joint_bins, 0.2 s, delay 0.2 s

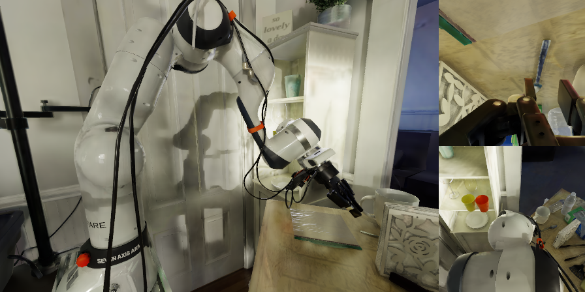R joints 6 27 -21 -118 -64 148 121, 605 -249 141, 16 -66 -73, 98 22 1, 27. Camera 4 -437 452, 52 83 -20, 84 -54 -3

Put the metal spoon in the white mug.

128 128 128 128 128 128 128 76
